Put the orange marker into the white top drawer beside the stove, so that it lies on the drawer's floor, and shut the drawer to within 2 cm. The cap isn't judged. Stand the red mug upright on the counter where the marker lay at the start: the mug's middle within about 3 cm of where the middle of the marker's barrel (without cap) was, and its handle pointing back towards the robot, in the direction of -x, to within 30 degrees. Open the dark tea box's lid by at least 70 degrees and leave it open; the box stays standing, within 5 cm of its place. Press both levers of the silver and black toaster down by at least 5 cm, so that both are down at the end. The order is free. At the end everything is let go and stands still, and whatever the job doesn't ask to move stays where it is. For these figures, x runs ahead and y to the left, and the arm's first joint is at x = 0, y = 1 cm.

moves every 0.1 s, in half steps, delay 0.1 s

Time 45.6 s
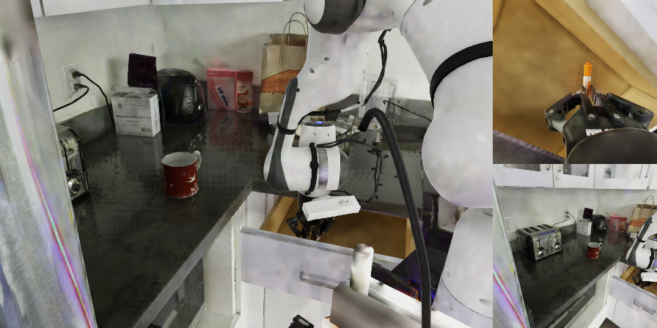C526 R542672475501600500404501473016e548511417

R494522501
R494522501
R496524500
R496518500
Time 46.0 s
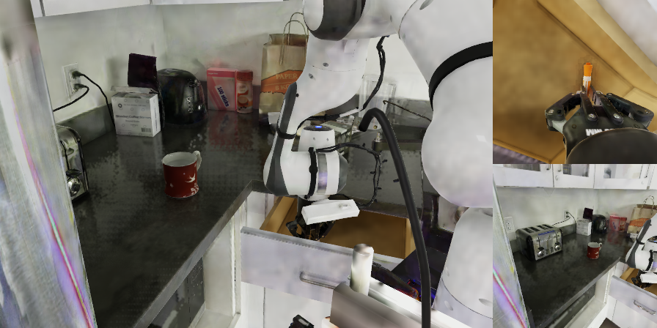C526 R542675475501600500404501473016e548513418

R495512499
R495506499
R493502500
R493502500
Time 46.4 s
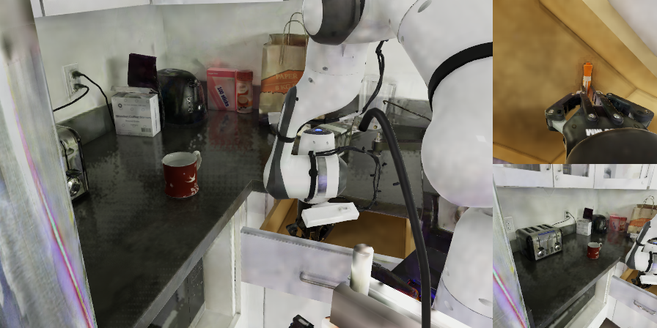C526 R542677475501600500404501473016e548515419

R495502499
R496502498
hold
hold
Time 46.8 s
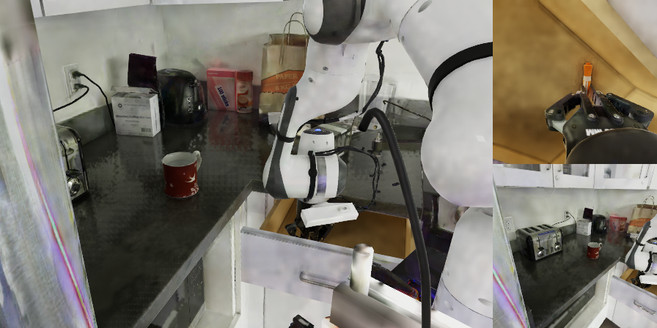C526 R541677475500600500404500473016e548515419

hold
hold
hold
R500500500500500500518
R500500500500500500518
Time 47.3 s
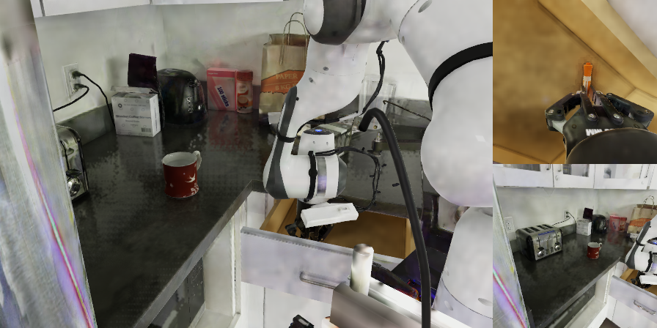C526 R541677475500600500404500473016e549515419

R500500500500500500518
R500500500500500500510
hold
hold
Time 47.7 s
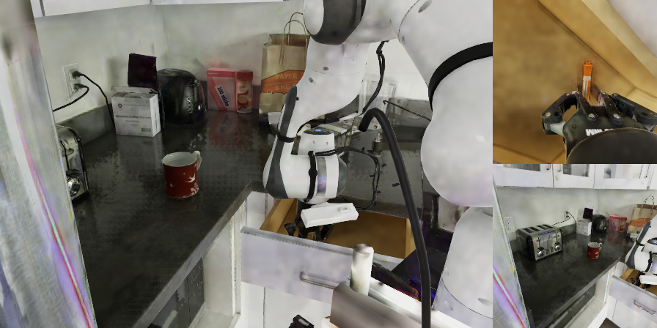C526 R541677475500600500404500473034e549515419

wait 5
R500460500
R500420500
R500376500502506499500
R504342491503512498500
R505320474505522497500
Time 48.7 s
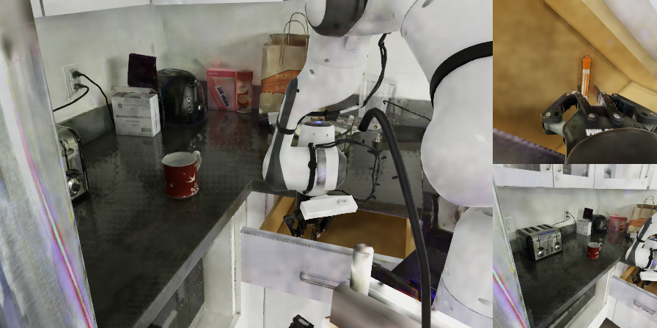C526 R541670478499600503404500474034e549510416

R503360461503522498500
R500360449505528497500
R493392425508530498490
R486410406510534497490
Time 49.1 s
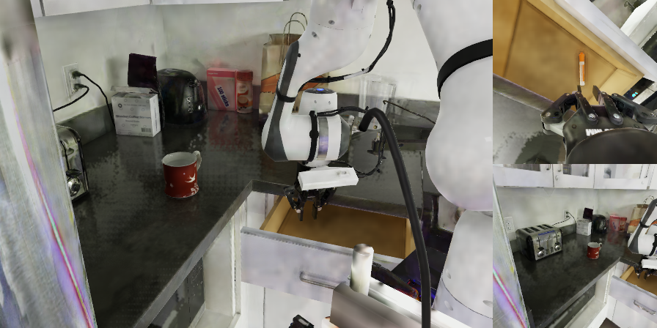C526 R540650479500600508402502483033e548495407

R478426392512534497493
R485446411508526498500
R485462407508524498490
R486472409509526499490
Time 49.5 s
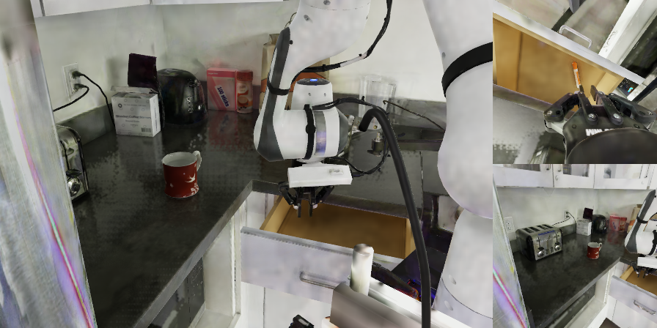C526 R536642469503599512400503495024e543487397

R481478400512526500492
R483480412509522499500
R480482412509522499489
R478484411512526500489
